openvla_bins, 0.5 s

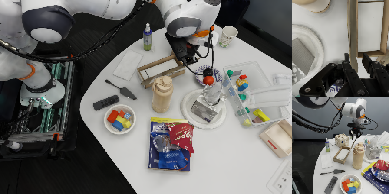R 178 -172 886, -6 39 92, -35 -87 35, 31. Camera 918, 0 -47 -88

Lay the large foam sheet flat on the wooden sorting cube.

100 121 149 121 162 192 88
